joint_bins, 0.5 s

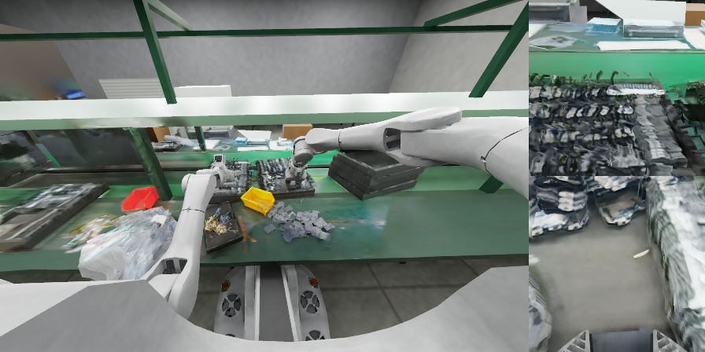R joints 3 -28 -109 -67 137 -26 -45, 478 -148 48, 50 -4 -87, -8 -100 0, 40. L joints 68 -1 1 -101 0 54 0, 514 206 121, 90 -3 -44, -3 -100 2, 119. Base. Camera -234 24 570, 84 -1 -54, -3 -100 -2

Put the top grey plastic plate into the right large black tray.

126 132 126 133 128 130 132 76 128 128 128 128 128 128 128 253 128 128 128
